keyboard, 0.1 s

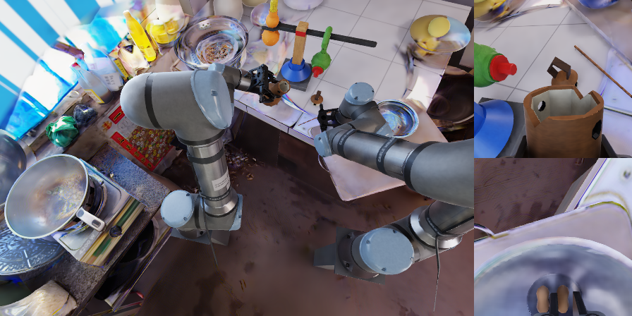R 311 934 505, 1 100 7, 2 -7 100, 16. L 85 833 690, 77 60 19, -5 36 -93, 58. Camera 973, -10 91 41, 99 11 0

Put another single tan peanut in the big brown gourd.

R> f1 s1 x1 L> x40
